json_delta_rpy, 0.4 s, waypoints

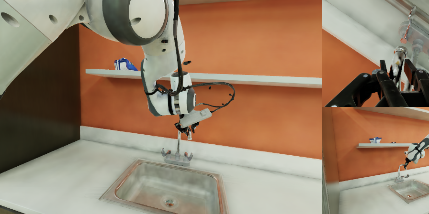R 741 -280 208, 53 -13 -84, -44 80 -40, 34. Camera -76 -352 454, 95 28 -15, 29 -96 5

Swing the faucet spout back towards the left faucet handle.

{"arm": {"position": {"x": -1.8, "y": 1.1, "z": -1.2}, "rotation": {"roll": 0.1, "pitch": 0.1, "yaw": 0.0}, "grip": 0.39}}
